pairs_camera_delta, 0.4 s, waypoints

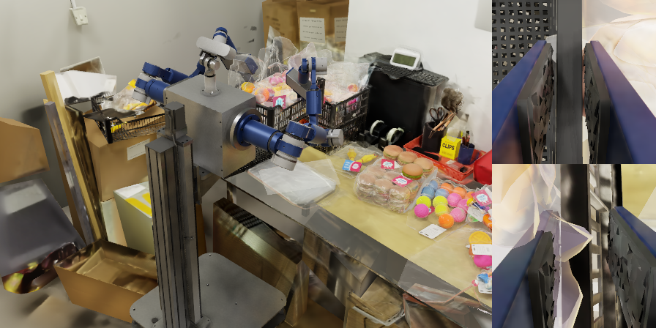R 241 -269 2622, 6 36 93, 71 65 -29, 19. L 20 -368 2749, 40 57 71, 75 24 -61, 13. Base. Camera 1595, 0 -84 -54

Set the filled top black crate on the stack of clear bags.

R: position x=+68 y=+38 z=-56 rotation rx=-0.2 ry=-0.8 rz=-0.7 grip=-19 | L: position x=+66 y=+40 z=-59 rotation rx=+0.2 ry=-0.6 rz=-0.5 grip=-13 | base forward=+0 left=+0 turn_left=+0.0
